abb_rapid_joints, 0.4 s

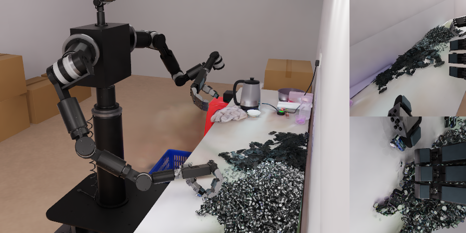R joints 116 -59 -118 -38 12 -38 1, 581 -269 15, 24 -16 -96, -95 18 -27, 11, tips -109 -73 124, -90 -87 117, -66 -103 110, -44 -123 113. L joints -83 -44 -144 93 -99 -135 -28, 421 437 234, 94 0 -35, 1 -100 3, 114, tips -112 41 144, -161 175 130, -136 197 130, -109 215 121. Camera 932 -1682 907, -32 88 -34, 94 34 0
T_ROB_R: MoveAbsJ [115.9,-58.6,-117.8,-37.9,12.0,-38.0,0.6], vmax, fine, tool0;
T_ROB_R: g_MoveTo 11.2;
T_ROB_R: Set_thumb [-108.8,-72.8,124.5];
T_ROB_R: Set_index [-89.5,-86.5,117.5];
T_ROB_R: Set_middle [-65.6,-102.5,109.6];
T_ROB_R: Set_ring [-44.1,-123.4,112.5];
T_ROB_L: MoveAbsJ [-82.9,-43.6,-143.9,93.4,-99.3,-135.0,-27.7], vmax, fine, tool0;
T_ROB_L: g_MoveTo 114.0;
T_ROB_L: Set_thumb [-111.6,41.4,144.1];
T_ROB_L: Set_index [-161.1,174.6,129.8];
T_ROB_L: Set_middle [-135.9,196.8,129.6];
T_ROB_L: Set_ring [-109.2,215.4,121.2];

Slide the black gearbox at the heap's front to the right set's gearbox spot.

T_ROB_R: MoveAbsJ [107.2,-66.1,-102.0,-47.7,16.7,-29.9,-21.2], vmax, fine, tool0;
T_ROB_R: g_MoveTo 10.6;
T_ROB_R: Set_thumb [-108.6,-72.7,124.6];
T_ROB_R: Set_index [-89.2,-86.3,118.3];
T_ROB_R: Set_middle [-65.5,-103.3,114.3];
T_ROB_R: Set_ring [-43.9,-123.2,112.4];
T_ROB_L: Set_thumb [-111.7,41.4,144.2];
T_ROB_L: Set_index [-160.6,174.1,130.0];
T_ROB_L: Set_middle [-135.4,196.2,130.0];
T_ROB_L: Set_ring [-108.6,214.6,121.6];
